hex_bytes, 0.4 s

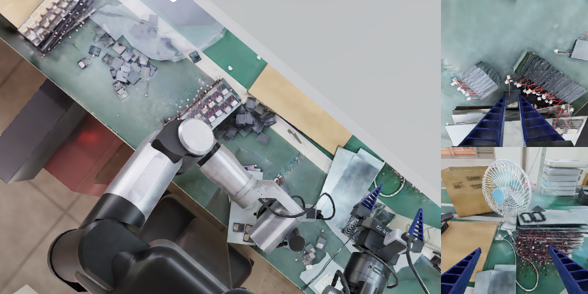R 415 988 -116, 51 25 82, 85 -2 -52, 103. L 141 1203 -156, 10 100 -1, -7 0 -100, 22. Camera 1228, 0 100 1, 100 0 0

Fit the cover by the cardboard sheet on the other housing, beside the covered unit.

8008008008008008000007FC803858800800800E4F
